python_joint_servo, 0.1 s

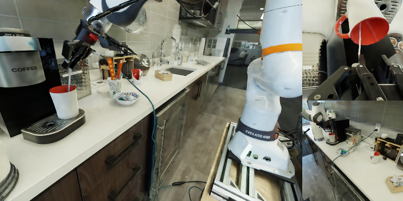R joints 20 7 10 -116 10 160 -3, 625 359 241, 46 37 -81, -43 89 17, 31. Camera 80 646 351, 49 -78 -40, -83 -55 5
arm.servo_j([0.350, 0.127, 0.168, -2.022, 0.180, 2.794, -0.054])
arm.gripper.move(0.031)

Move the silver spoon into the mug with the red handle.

arm.servo_j([0.334, 0.004, 0.138, -2.121, 0.029, 2.773, 0.120])
arm.gripper.move(0.030)
